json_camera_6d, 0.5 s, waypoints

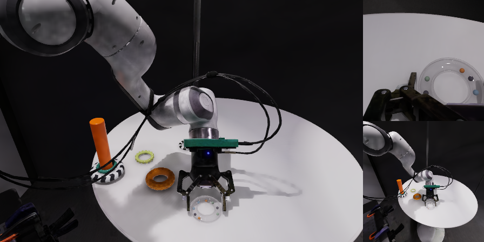R 64 236 631, 0 92 -39, -100 0 1, 88. Camera 525, -1 -87 -49
{"arm": {"position": [0.064, 0.236, 0.631], "rotation": [-0.011, -0.387, -0.922, -1.000, 0.003, 0.011], "gripper": 0.088}}

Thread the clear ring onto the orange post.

{"arm": {"position": [0.065, 0.238, 0.632], "rotation": [-0.005, -0.393, -0.920, -1.000, 0.002, 0.004], "gripper": 0.088}}
